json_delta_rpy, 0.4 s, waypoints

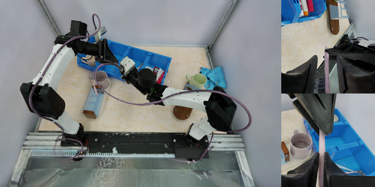R 297 75 275, 71 71 0, 68 -68 27, 10. L 326 108 300, 22 -86 -46, -39 -51 76, 33. Camera -184 -14 874, 49 -1 -87, 1 -100 2

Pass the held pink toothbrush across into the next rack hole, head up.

{"right": {"position": {"x": 0.2, "y": -0.2, "z": 0.4}, "rotation": {"roll": 0.2, "pitch": -0.1, "yaw": 0.0}, "grip": 0.00}, "left": {"position": {"x": 4.7, "y": -3.1, "z": 5.1}, "rotation": {"roll": 0.0, "pitch": -1.8, "yaw": 0.6}, "grip": 0.00}}
